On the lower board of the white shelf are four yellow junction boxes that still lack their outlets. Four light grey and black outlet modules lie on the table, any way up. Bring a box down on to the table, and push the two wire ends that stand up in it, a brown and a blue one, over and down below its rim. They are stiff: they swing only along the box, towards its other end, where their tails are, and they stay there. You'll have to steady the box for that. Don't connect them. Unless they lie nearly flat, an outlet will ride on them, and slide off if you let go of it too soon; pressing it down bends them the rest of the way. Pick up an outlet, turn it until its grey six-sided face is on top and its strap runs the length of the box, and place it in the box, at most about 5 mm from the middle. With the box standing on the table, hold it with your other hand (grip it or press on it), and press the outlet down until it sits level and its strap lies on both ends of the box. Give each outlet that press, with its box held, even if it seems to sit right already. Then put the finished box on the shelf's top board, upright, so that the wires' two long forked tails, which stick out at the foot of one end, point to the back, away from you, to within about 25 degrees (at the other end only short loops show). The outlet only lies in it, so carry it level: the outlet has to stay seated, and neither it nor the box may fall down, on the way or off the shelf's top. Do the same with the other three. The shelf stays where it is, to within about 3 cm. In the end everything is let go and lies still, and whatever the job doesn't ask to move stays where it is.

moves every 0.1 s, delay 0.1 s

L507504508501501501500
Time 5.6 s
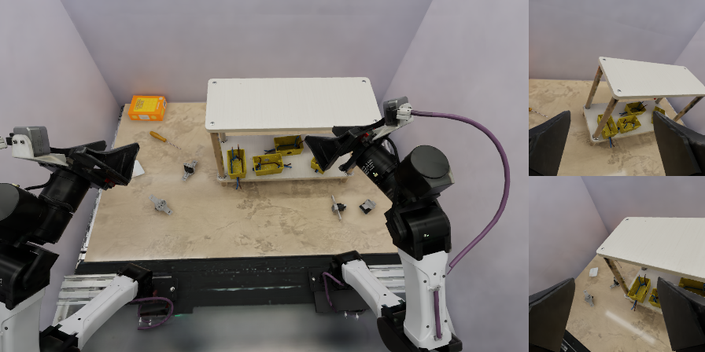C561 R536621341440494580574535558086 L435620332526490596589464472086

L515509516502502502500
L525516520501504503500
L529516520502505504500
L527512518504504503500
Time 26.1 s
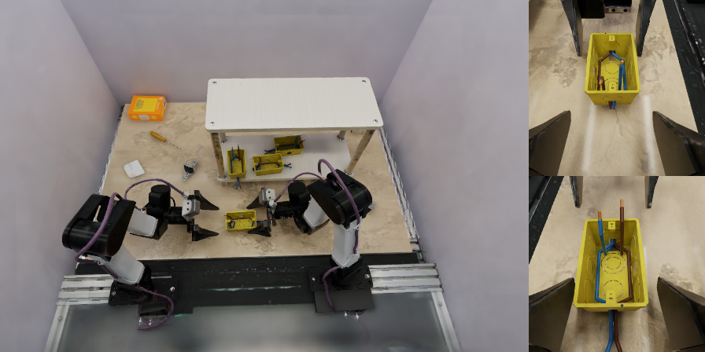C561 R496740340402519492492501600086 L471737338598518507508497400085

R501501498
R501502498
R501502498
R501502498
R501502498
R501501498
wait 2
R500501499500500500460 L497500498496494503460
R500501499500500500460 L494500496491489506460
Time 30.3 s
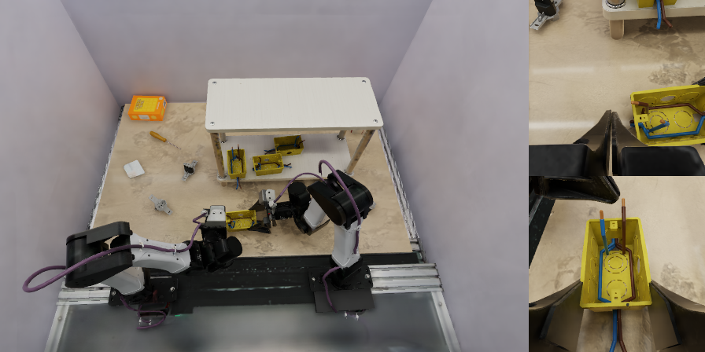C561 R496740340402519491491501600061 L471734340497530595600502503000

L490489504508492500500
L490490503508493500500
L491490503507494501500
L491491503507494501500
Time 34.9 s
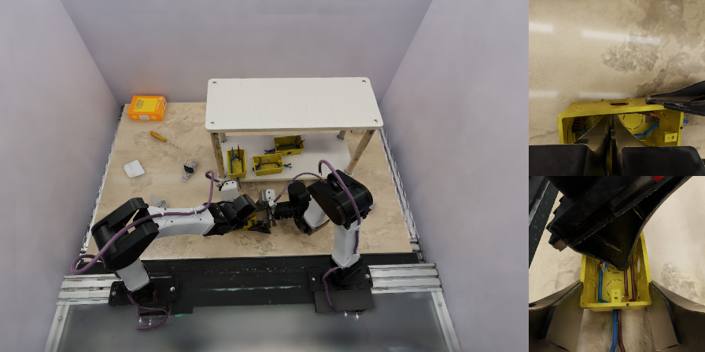C561 R496740340402519491492502600061 L488746344510580559597479513000

L504478490482508486500
L502474487480510485500
L503472485479511484500
L505479481478512485500
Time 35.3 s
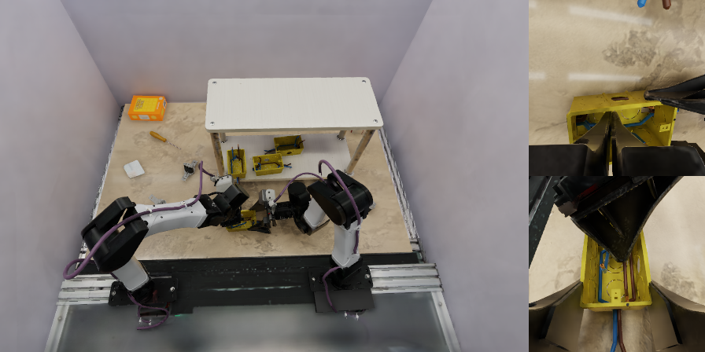C561 R496740340402519491492502600061 L487742344519586547594471515000

L504486477477513486500
L505491478482511490500
L506492482488509492500
L509492486493508493500
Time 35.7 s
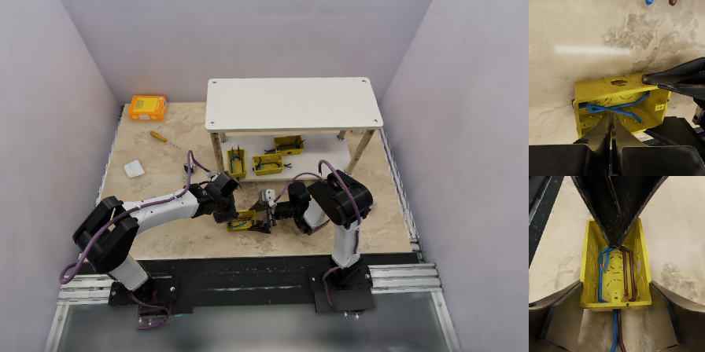C561 R496740340402519491492502600061 L485739341529591531592465516000

L509492491496506493500
L509492494498505494500
L508492496498505494500
L507493497499504495500
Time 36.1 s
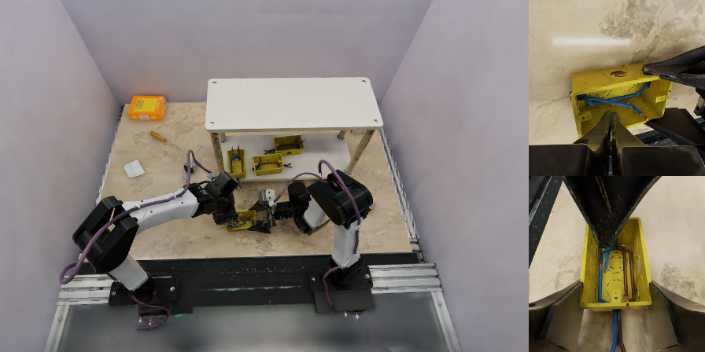C561 R496740340402519491492502600061 L486739339531591527592464514000

L506494499500503496500
L503495500
L502497502
L501499502
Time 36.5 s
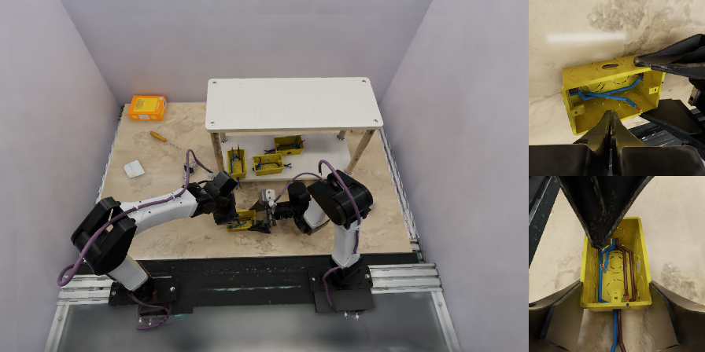C561 R496740340402519491492502600061 L487738338535590524591461511000

L501500502
L501501502
L501501502
L500501502
hold
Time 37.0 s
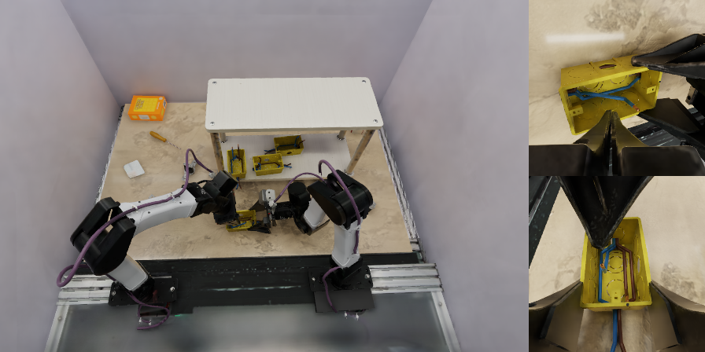C561 R496740340402519491491502600061 L488737338536590525591460511000

hold
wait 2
L503507499
L506512499
L509518498
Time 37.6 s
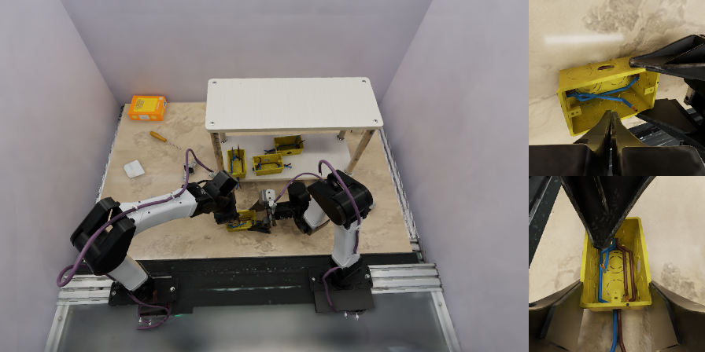C561 R496740340402519491491502600061 L488737339537589526591459511000

L509524497
L508529495
L507531493498500502500
L505532493498499502500
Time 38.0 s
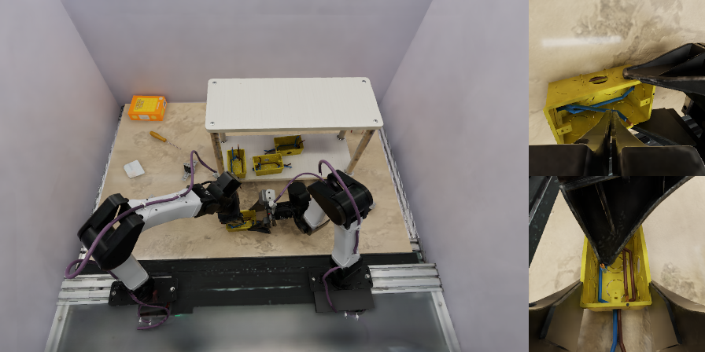C561 R496740340402519491491502600061 L491740340538589526590458510000

L502534492497499503500
L500529492497499503500
L498524491497499503500
L496516491498499503500
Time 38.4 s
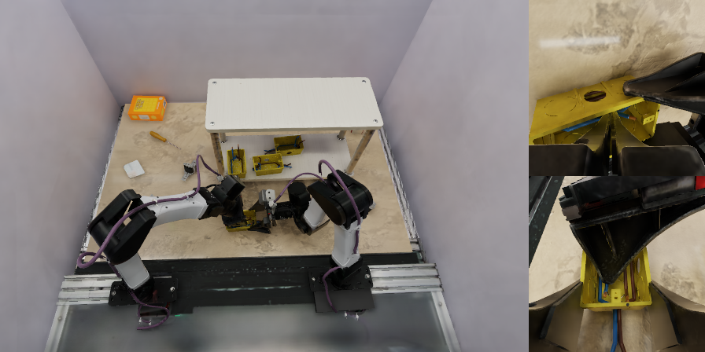C561 R496740340402519491491502600061 L494746341539588526590457510000

L494512491498499504500
L490500491499498505500
L487488491501498506500
L481472492505496508500
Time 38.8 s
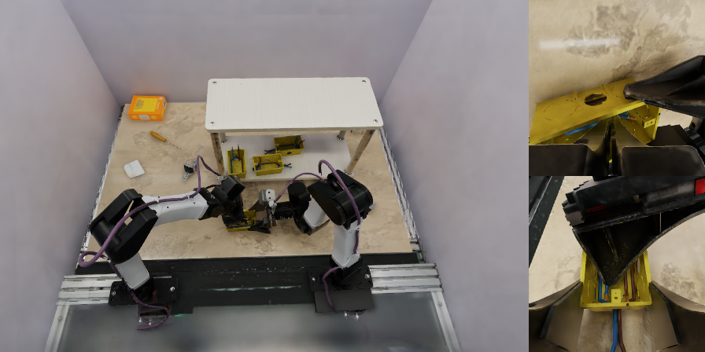C561 R496740340402519491491501600061 L493746341538588527590458510000

L479459495510494508500
L478452497514493509500
L476453500515491510500
L480472499510493510500
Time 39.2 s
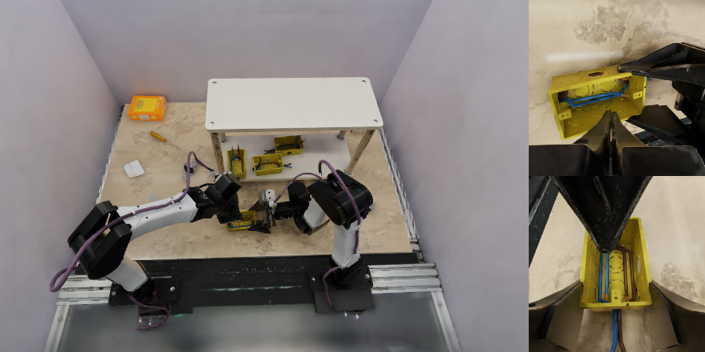C561 R496740340402519491491501600061 L490733341535586538591459509000

L483489498504494509500
L486504497500496508500
L489508495498497507500
L493507496499498505500
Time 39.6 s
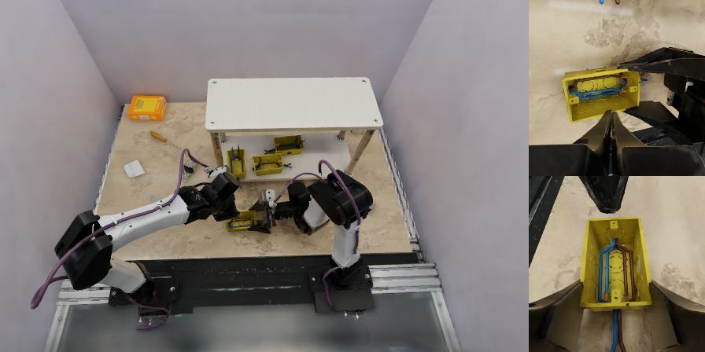C561 R496740340402519491491501600061 L487726341529584546592463509000

L495506496499498504500
L496505497499498503500
L498504497
L498503499
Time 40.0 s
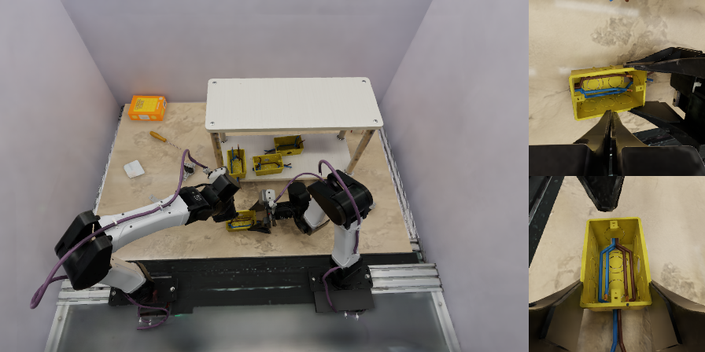C561 R496740340402519491491501600061 L485727341526585546593466511000

L500503499
L500502500
hold
hold
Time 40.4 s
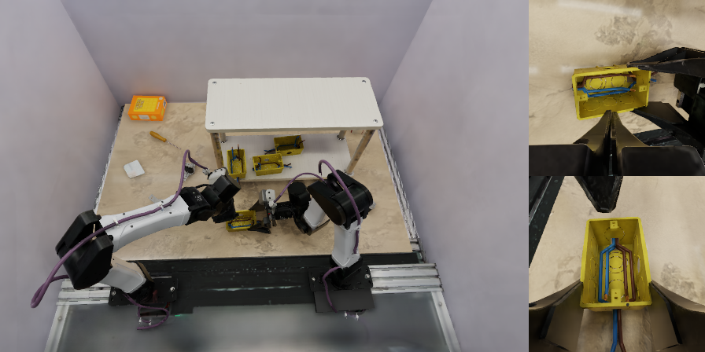C561 R496740340402519491491501600061 L485728340525586545594467512000

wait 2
L495496510506504497540
L488492521512507495540
L477491528516508495540
L467489531517508495529
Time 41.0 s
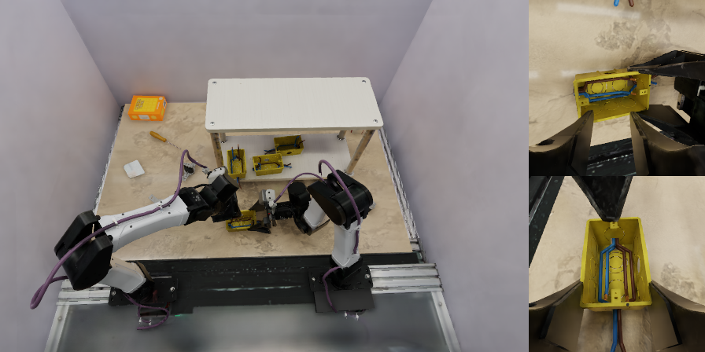C561 R496740340402519491491501600061 L483728343526584548594466509039

L470487529516509495525
L473488529515511497515
L474490530513512499500
L476492528512512500500
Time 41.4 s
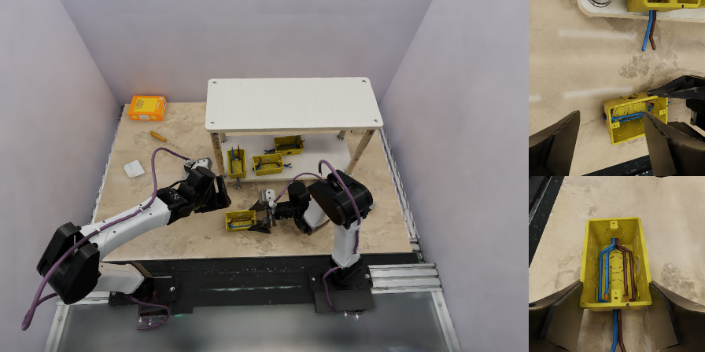C561 R496740340402519491491501600061 L472725352528576558593463503066

L473495528509513503500
L472497527507514505500
L473499525506515506500
L474499528505515507500
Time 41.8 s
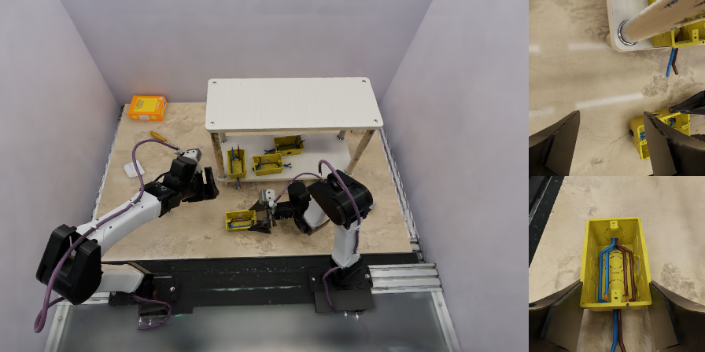C561 R496740340402519491491501600061 L461725360528575561595468496066

L476497532505517508500
L479495532505516507500
L479495533504517508500
L479497532504517509500
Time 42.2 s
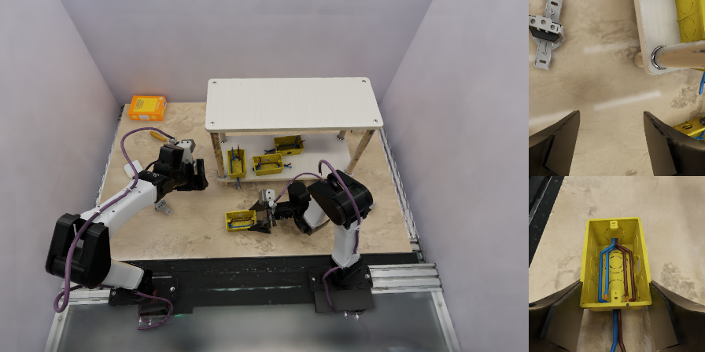C561 R496740340402519491491501600061 L451726370526576560596477487066

L480497533503517509500
L479497535504516510500
L479498536504516510500
L480498535504516509500
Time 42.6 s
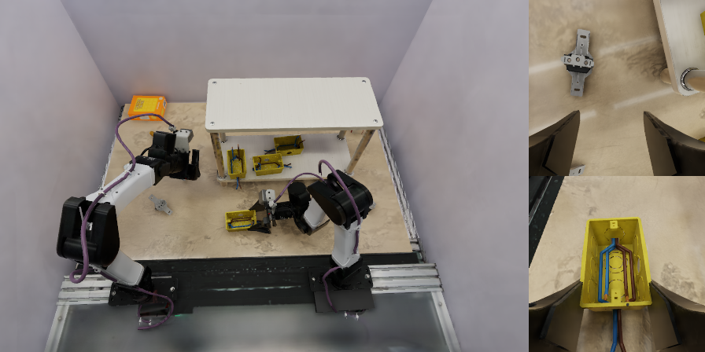C561 R496740340402519491491501600061 L444726381524578558597487477066

L483498535505514508500
L487497531506512507500
L492497528507510506500
L495496521507508504500
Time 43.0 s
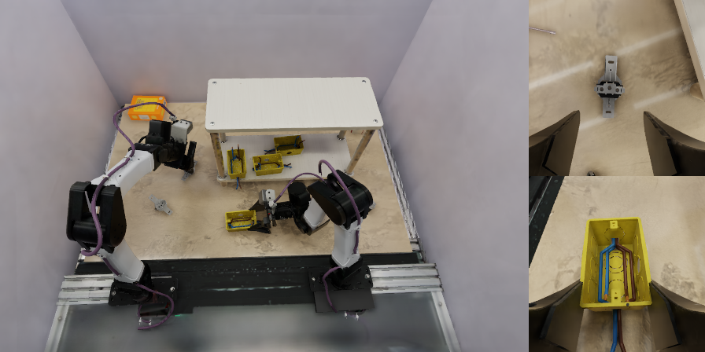C561 R496740340402519491491501600061 L438727391522578558595497468066

L497500515505506502500
L499503510504504500500
L500505509503502499500
L500506508503502498500
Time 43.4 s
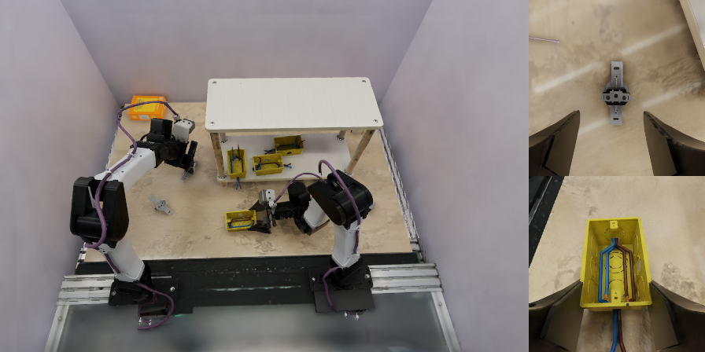C561 R496740340402519491491501600061 L437729393521579558593501464066

L501506507502502498500
L501507505502502498500
L501509504
L501509503501501498500
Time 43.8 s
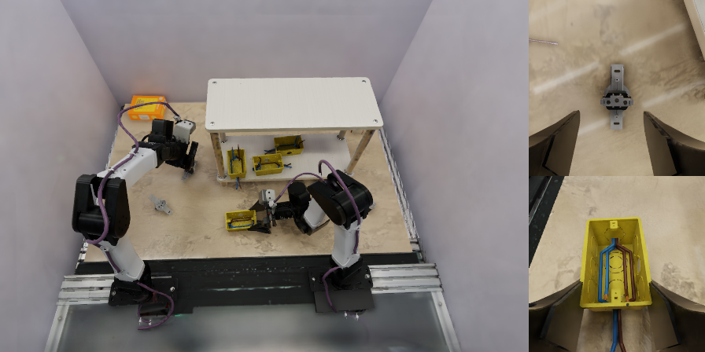C561 R496740340402519491491501600061 L437731394521579558593501464066

L501507502
L501506501
L501505500
L501503500
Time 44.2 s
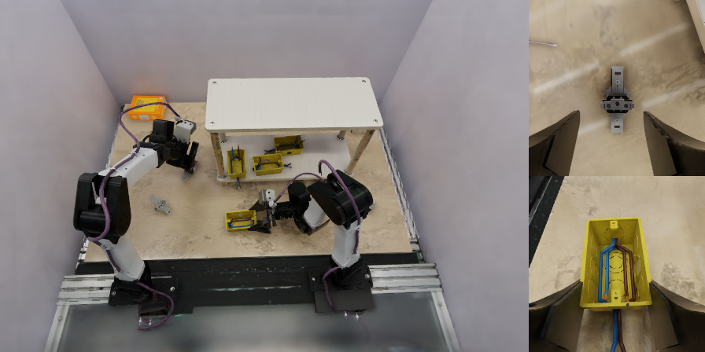C561 R496740340402519491491501600061 L437732395521579558593501464066

L501503500
L501503500
L501503500
L501503499
